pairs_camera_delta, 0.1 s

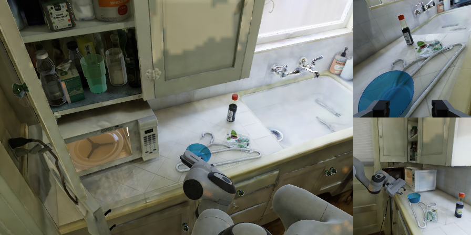R 127 194 1159, 26 -15 95, 83 55 -14, 43. Camera 1033, 0 -74 -67

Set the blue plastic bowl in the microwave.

position x=-1 y=+0 z=+2 rotation rx=-0.1 ry=+0.0 rz=+0.1 grip=-1
